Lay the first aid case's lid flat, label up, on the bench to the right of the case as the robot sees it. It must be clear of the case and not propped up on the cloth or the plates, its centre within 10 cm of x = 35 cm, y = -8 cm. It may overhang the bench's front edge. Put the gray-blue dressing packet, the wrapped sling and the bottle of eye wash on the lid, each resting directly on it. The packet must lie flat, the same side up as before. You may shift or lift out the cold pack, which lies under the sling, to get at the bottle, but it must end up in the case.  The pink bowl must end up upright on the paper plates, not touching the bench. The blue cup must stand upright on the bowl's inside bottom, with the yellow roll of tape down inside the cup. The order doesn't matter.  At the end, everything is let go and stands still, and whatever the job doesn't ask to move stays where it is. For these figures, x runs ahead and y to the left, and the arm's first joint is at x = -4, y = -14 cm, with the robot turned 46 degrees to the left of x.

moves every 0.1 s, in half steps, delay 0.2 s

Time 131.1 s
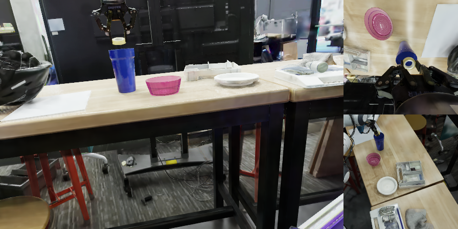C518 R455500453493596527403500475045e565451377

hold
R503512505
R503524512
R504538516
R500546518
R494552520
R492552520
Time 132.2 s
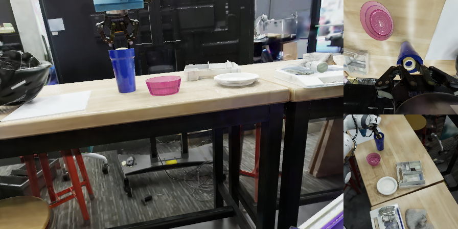C518 R456509456495596527403502476045e564453379

R502506481
R507498468
R511494452
R517494439
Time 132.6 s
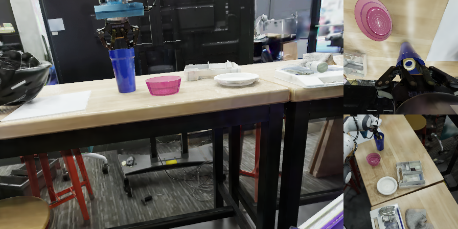C518 R455513457495596527403502476045e564453379

R519498432516498509490
R523502429531498511490
R530510425544498514490
R537516422551498515490
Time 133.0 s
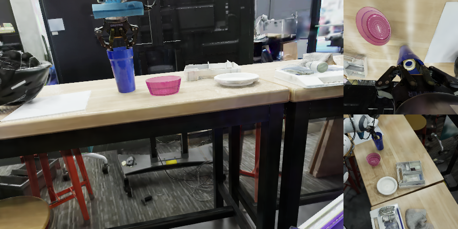C518 R455512451493595531403501476045e567448375

R545522422551498515490
R547526428549498515490
R542524443534496513490
R538522452529496512490
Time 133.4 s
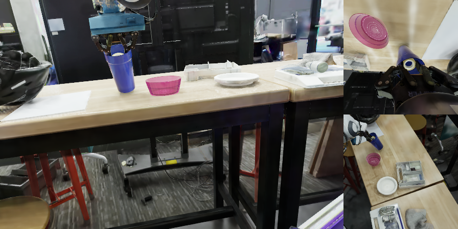C518 R456514442488583555403502476045e574439365

R532516460526496513490
R526516463523496511490
R520516464519494510490
R517514467514494509490
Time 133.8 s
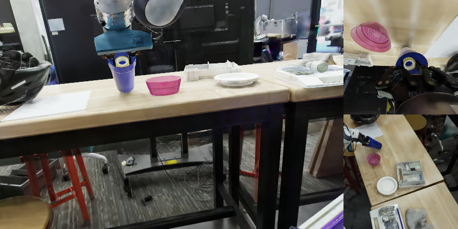C518 R459516437485572568403502477045e577436360

R514514470514494507490
R514514472514494507490
R514514470514496505490
R514514472512496506490
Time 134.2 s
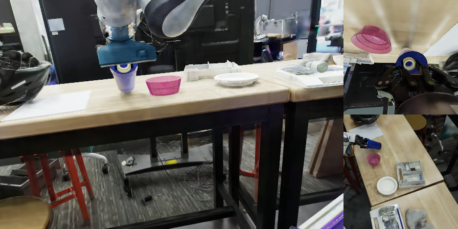C518 R460518434482563576403501477045e578435358

R515508478507496503490
R514504482
R515500486500498500514
R516498488500498500506
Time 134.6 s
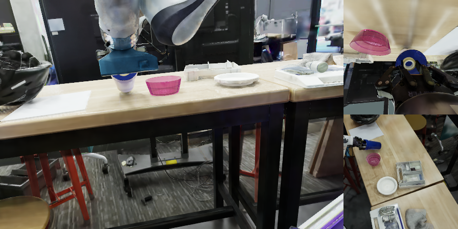C518 R460520432480558579403499476045e578435357

R516500488500498500506
R513500487
R511500487
R508500490
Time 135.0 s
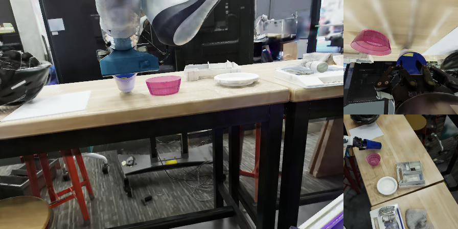C518 R461520432480557579403499476050e579434357

R505500495
hold
hold
R494500501
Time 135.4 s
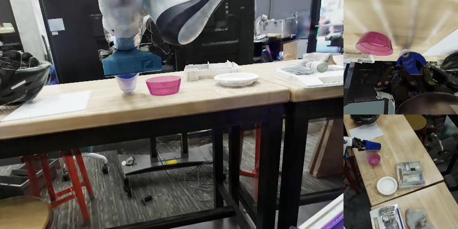C518 R463520430480557579403500476050e580433356

R494502501
R494502501
R494502501
R494502501
R496502501
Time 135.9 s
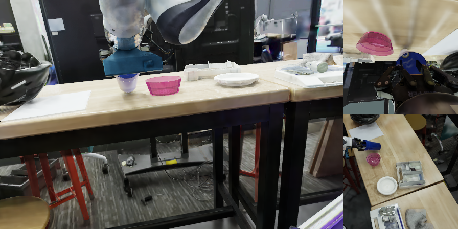C518 R463520430480557579403500475050e581433356

R496502501
R497500503
R497500503
R497500503500500500487
R497500503500500500487
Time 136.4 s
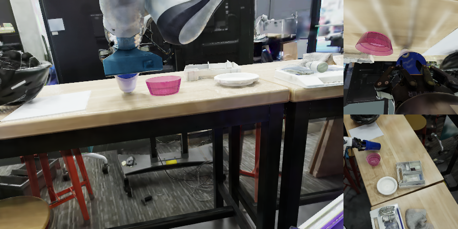C518 R463520430479558579403499475050e581433356

R496500501500500500488
R496502501
hold
R498504500
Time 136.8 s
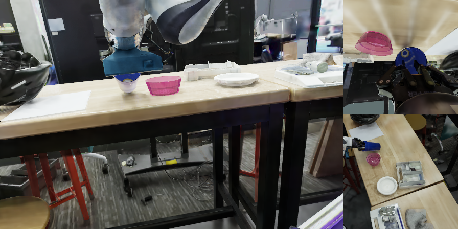C518 R462520430479557579403499475037e581433356

R498504500
hold
hold
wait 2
R496496517
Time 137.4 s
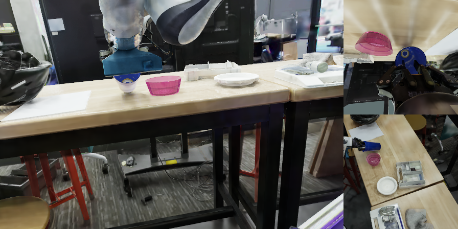C518 R462520430479558579403499475037e580433356

R491492533
R487484550491500496500
R485478559480498492500
R482476566464498488500
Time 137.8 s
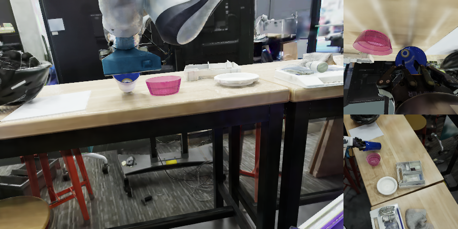C518 R462520432479557579403499476037e580434357

R479472569456496486500
R477476567449496485500
R472482564447494484500
R468492559445494482500
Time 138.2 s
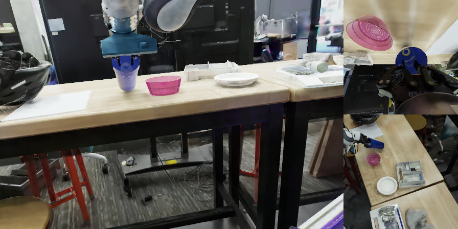C518 R461515443483570569403498477037e578436361

R470498554442494481500
R467502553440494481500
R463504552440492481500
R460506550456492488500
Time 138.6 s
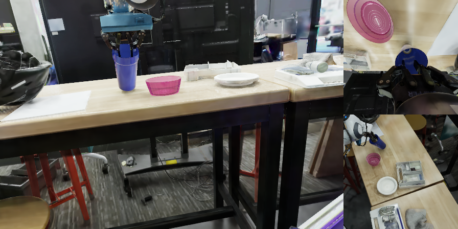C518 R459512454488587548402499478037e574441369

R458508547470492493500
R463498527481492496500
R471484507487494497500
R480450484489494498500
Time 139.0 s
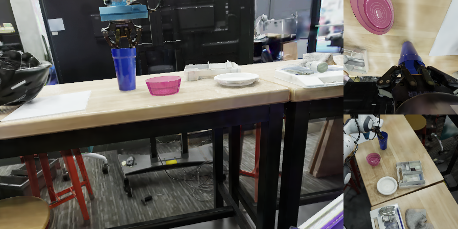C518 R457512464493594533403500478037e565452379

R489420470489494498500
R516416453484490500500
R540428443478486503500
R549454446478486503500
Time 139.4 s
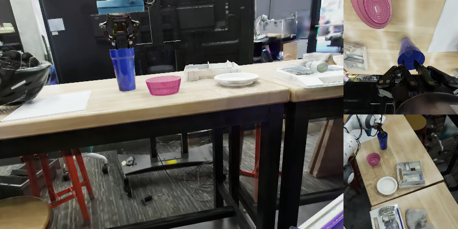C518 R455506467492595531402499478037e562457382

R575478444474484504500
R592498436470484503500
R603510431468482505500
R589512434474484504500
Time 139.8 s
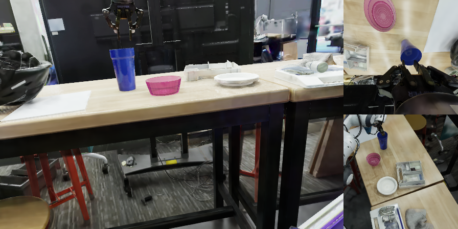C518 R460498464487597523404493475037e567452382

R593516431477484505500
R594518427477484507500
R601520423475482508500
R589516432479486507500
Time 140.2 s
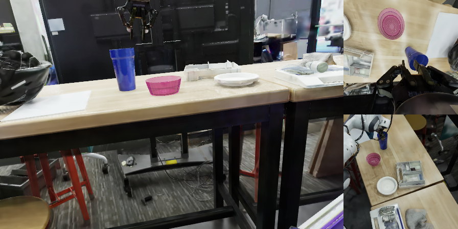C518 R471499461483598510405486471037e577444379

R589524434483486506500
R585534433483488506500
R588544430483488506500
R576538437487490505500
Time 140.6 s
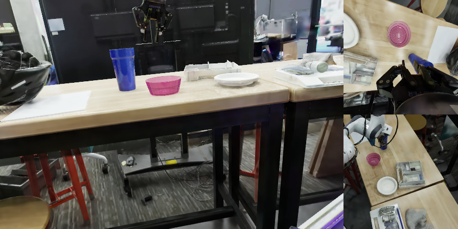C518 R483502456479598499407480468037e585437375

R573546442491492504500
R569552443493492506500
R567558443495494505500
R564552448495494503500
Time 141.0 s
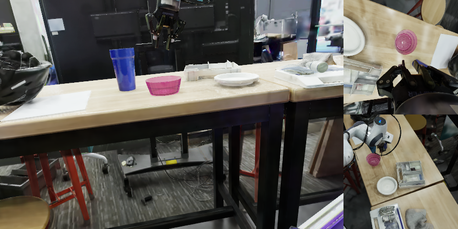C518 R492509452477597493409476467037e591434371

R557544452497496503500
R547534456
R540528460
R534522461
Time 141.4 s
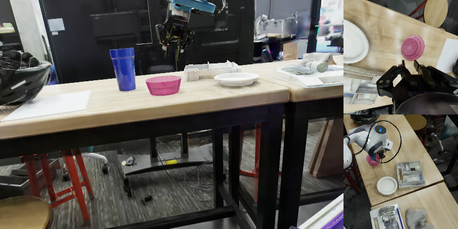C518 R498517450477597491409475466037e594432367

R531516464
R527512467
R525510467
R524510470
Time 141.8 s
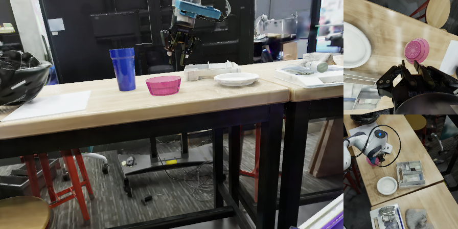C518 R502522448477597491409475466037e595431365

R524510470
R520506471
R516500472
R514496472
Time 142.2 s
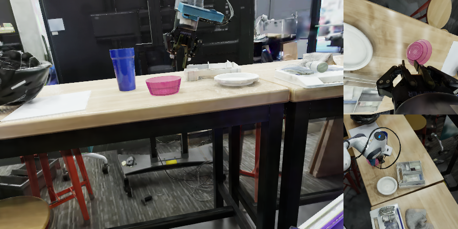C518 R504524447477597491409475466037e596430364

R512494473
R513494474
R511494475
R512494479
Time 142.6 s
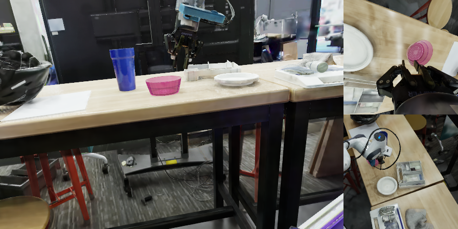C518 R505525446477597491409475466037e596430363

R509496484
R504498491
hold
hold
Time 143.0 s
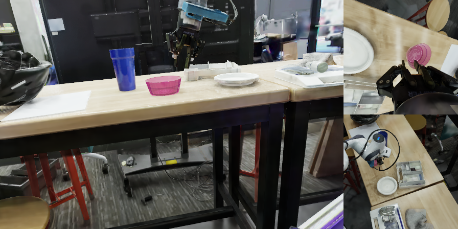C518 R506524444476597490410474465037e597429361

R497502503
R497502503
R497502503
R497502503
R497502503
R497502503
R497502503
R497502503
R497502503
R497500503
R497500503
